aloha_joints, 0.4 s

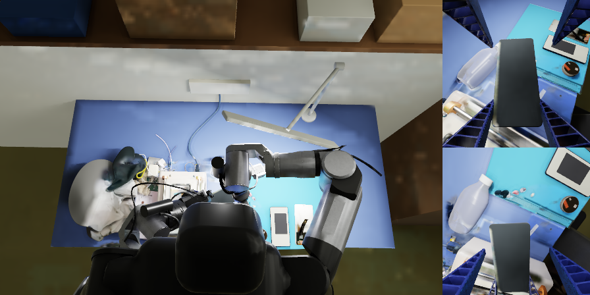R joints -85 -45 80 -115 -82 80 62, 270 -74 178, -2 -8 -100, -88 -47 6, 94. L joints 11 25 -26 -138 35 66 118, 237 9 149, 34 -67 -66, -88 -47 2, 65. Camera 50 -23 1340, 32 0 -95, 2 -100 0
[0.190, 0.434, -0.447, -2.411, 0.608, 1.158, 2.059, 0.62, -1.489, -0.794, 1.396, -1.999, -1.432, 1.402, 1.078, 0.91]

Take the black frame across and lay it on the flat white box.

[0.342, 0.583, -0.311, -2.490, 0.790, 1.050, 2.133, 0.23, -1.489, -0.794, 1.395, -2.000, -1.432, 1.402, 1.079, 0.91]
